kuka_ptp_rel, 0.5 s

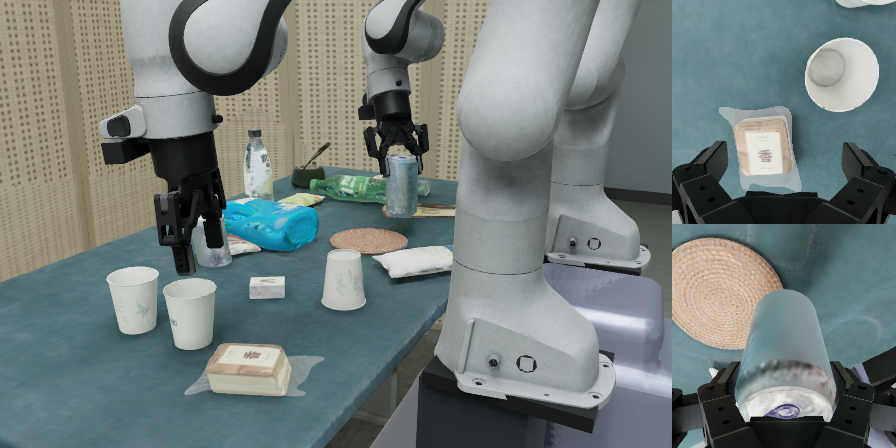R joints -5 -9 8 -153 21 123 -18, 324 -178 145, -32 27 -91, -63 -77 0, 63. L joints 14 -14 17 -156 6 137 -37, 319 437 154, -8 -5 -100, 32 -95 2, 85. Camera -196 990 428, 48 -83 -30, -86 -50 0

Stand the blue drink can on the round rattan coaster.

R: PTP_REL {A1 2.68, A2 3.38, A3 3.13, A4 1.35, A5 7.58, A6 6.16, A7 10.65}
R: GRIP(22.9)
L: PTP_REL {A1 0.82, A2 5.80, A3 2.06, A4 -0.29, A5 -0.25, A6 2.58, A7 0.87}
L: GRIP(84.5)
